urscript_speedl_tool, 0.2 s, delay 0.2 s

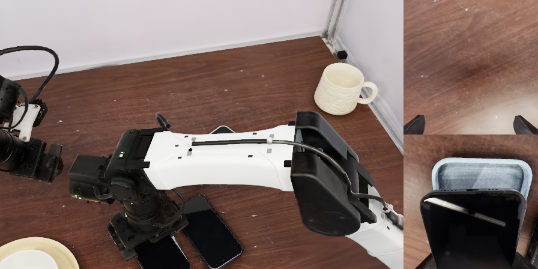R -93 669 314, -1 100 0, 82 1 57, 71. L -318 616 448, 9 91 42, 98 0 -21, 92. Camera 705, 0 76 64, 100 0 0

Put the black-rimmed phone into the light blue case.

speedl(in_tool([-0.001, -0.001, 0.005, 0.00, 0.00, 0.01]), a=5) # right
rq_move(105) # right
speedl(in_tool([-0.002, -0.001, 0.000, -0.01, -0.02, 0.01]), a=5) # left
rq_move(1) # left
